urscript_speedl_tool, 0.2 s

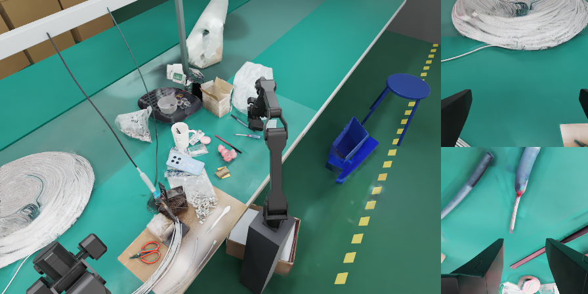R 140 951 982, -29 95 8, 2 9 -100, 32. L -421 778 266, -61 64 47, 61 0 79, 86. Camera 1052, 0 75 66, 100 0 0

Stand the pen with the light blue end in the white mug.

speedl(in_tool([0.082, -0.012, -0.008, -0.05, -0.07, 0.61]), a=5) # right
rq_move(160) # right
speedl(in_tool([0.000, 0.000, 0.000, 0.00, 0.00, 0.00]), a=5) # left
rq_move(0) # left
